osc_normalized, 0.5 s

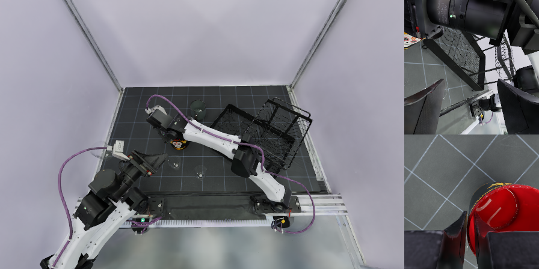R 291 189 145, 49 38 -78, 62 -79 0, 7. L 136 176 268, 83 -56 -10, -22 -48 85, 68. Camera -111 15 856, 50 1 -87, -1 -100 -2

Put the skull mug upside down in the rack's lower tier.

[-0.148, -0.066, 0.388, 0.388, -0.030, -0.204, 1.00, 0.029, -0.215, -0.019, -0.108, -0.134, -0.145, -0.51]
